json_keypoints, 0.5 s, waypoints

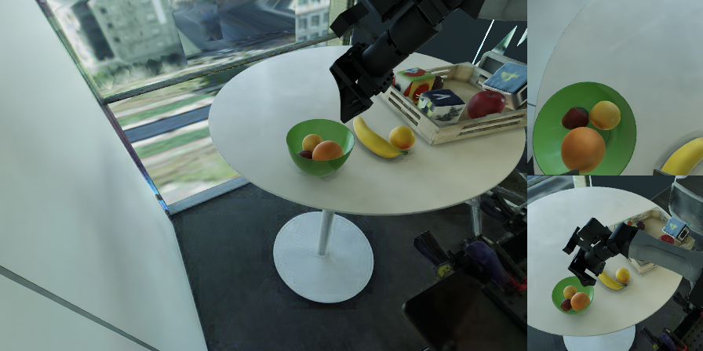R 507 192 147, 52 33 -79, 49 -87 -4, 74. Camera 146 542 457, 66 -24 -72, -43 -90 -9
{"arm": {"points": [444.7, 152.5, 241.5, 484.2, 232.6, 148.6, 530.0, 150.6, 145.0]}}

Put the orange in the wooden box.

{"arm": {"points": [431.7, 193.8, 247.3, 469.8, 270.5, 151.3, 515.2, 189.3, 149.4]}}
